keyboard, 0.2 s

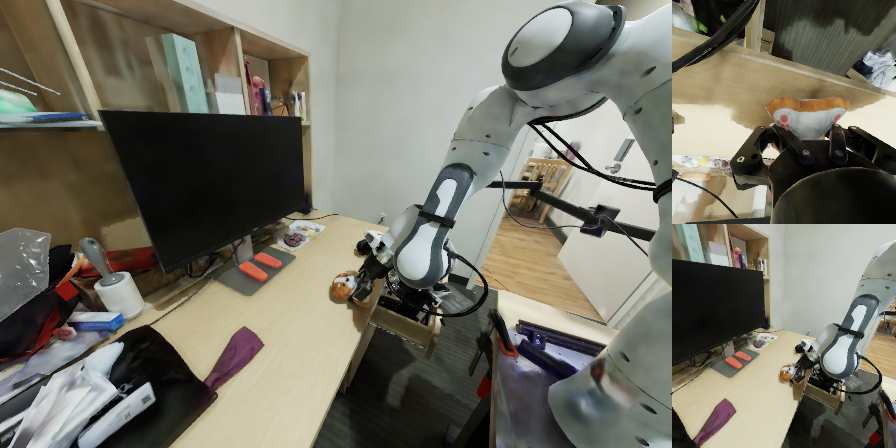R 74 503 518, -45 89 9, -21 -1 -98, 65. Camera 520, 2 45 89, 100 -4 0

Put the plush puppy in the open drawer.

> x41
